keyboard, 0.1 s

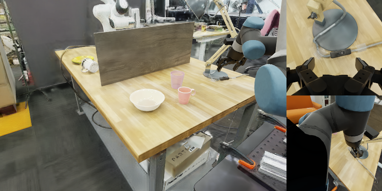R 465 364 927, -4 91 42, 100 0 10, 85. Camera 441, -1 49 87, 100 2 0

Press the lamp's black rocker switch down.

-
